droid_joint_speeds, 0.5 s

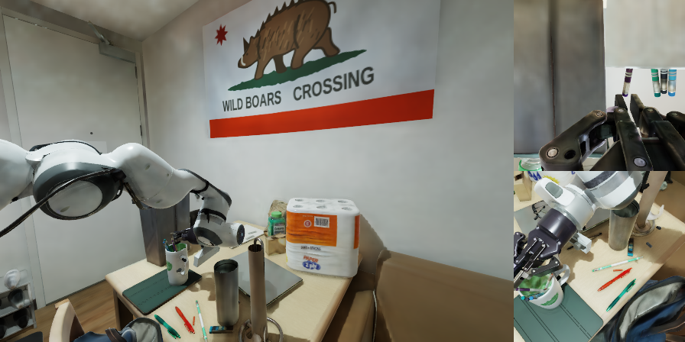R joints -22 51 23 -88 55 95 -135, 615 209 207, -24 95 -19, -97 -24 1, 14. Camera 224 -624 575, 74 66 -11, 67 -75 -2

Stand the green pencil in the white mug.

[-0.02, -0.05, 0.02, -0.02, 0.00, -0.02, 0.03, 0.84]
